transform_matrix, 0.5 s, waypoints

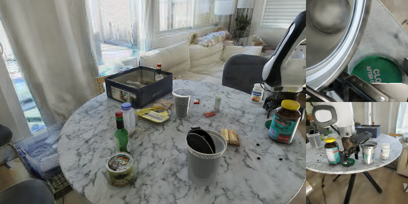R 375 -381 8, 2 -8 -100, -100 -4 -2, 88. Camera 122 503 499, 72 -53 -45, -61 -79 -3
matrix: 0.035 -0.999 0.019 0.375 -0.996 -0.037 -0.083 -0.381 0.083 -0.016 -0.996 0.008; gripper: 0.088

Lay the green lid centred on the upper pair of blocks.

matrix: 0.039 -0.999 0.002 0.371 -0.995 -0.039 -0.091 -0.372 0.091 0.002 -0.996 0.005
